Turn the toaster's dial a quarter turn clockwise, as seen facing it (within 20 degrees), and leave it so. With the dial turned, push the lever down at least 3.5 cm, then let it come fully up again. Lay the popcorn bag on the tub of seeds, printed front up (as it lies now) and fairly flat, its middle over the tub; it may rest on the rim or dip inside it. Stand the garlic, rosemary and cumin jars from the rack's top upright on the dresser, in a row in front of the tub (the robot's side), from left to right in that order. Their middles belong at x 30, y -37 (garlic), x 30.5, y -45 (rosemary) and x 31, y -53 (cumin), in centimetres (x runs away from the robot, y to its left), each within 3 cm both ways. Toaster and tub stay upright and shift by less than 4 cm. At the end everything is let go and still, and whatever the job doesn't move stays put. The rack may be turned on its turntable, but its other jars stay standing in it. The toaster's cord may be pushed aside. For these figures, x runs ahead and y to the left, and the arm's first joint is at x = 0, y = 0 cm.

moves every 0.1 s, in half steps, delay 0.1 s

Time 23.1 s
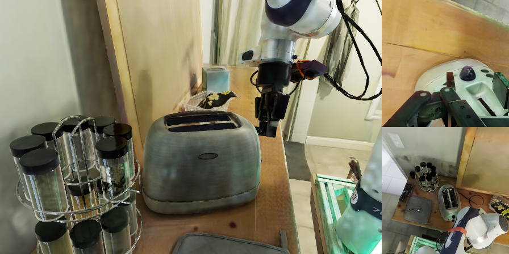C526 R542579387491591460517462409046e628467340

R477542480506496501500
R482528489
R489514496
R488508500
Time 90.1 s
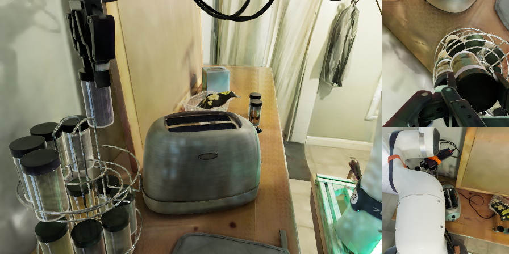C526 R462526349500600501560501420044e583463355

R581448622498518500490
R605478629498528500490
R624504622498538500490
R638522614498542500490
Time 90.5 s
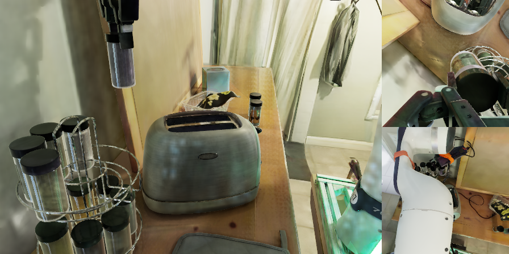C526 R472518369501600501550500414044e590462354

R647532608498546502490
R648534604499548504490
R646534604501552504490
R640536605501552506490
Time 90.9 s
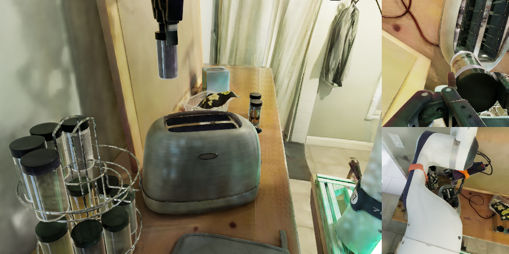C526 R492521387503600500531499405044e603461351

R633538605501552506490
R628540611503552509490
R621542615503550507490
R616544621505548505490
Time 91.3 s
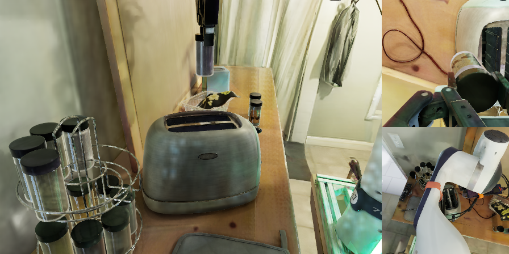C526 R510524404502600497508497400044e612462347

R609546627508544503490
R602548632508542503490
R593550637508540503490
R587550640506538503490
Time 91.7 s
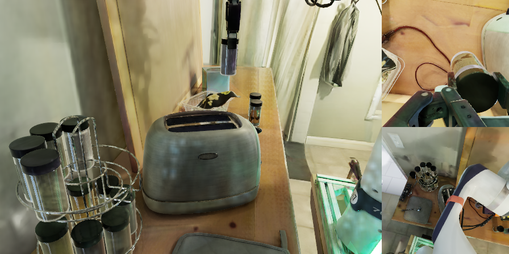C526 R526530424501600498488498401044e615463346

R580552644506534501490
R571554649504530501490
R566558654504528499490
R563556660502526498490
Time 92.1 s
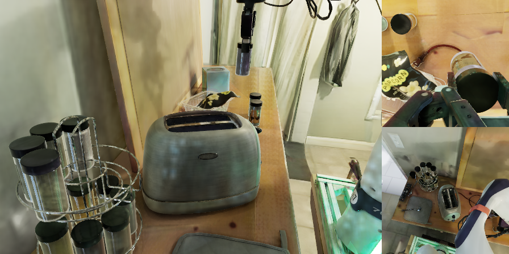C526 R538536444499600499471498404044e612462350

R560552663502524498490
R559550667502524498490
R561550670503524496490
R561550670503524496490
